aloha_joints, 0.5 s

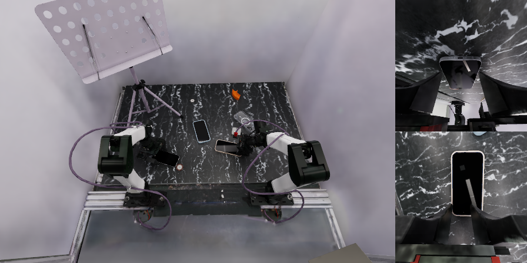R joints 9 85 37 -21 -42 -56, 248 -172 37, 15 70 -70, 96 -26 -6, 42. L joints -2 93 47 -45 5 -71, 228 251 14, -4 -8 -100, 94 -34 -1, 84. Camera -180 25 960, 51 2 -86, 0 -100 -2
[-0.027, 1.631, 0.818, -0.791, 0.083, -1.241, 0.99, 0.165, 1.486, 0.648, -0.367, -0.733, -0.982, 0.49]

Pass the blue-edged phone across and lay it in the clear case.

[-0.027, 1.631, 0.818, -0.791, 0.083, -1.241, 0.99, 0.198, 1.394, 0.768, -0.503, -0.709, -0.948, 0.54]
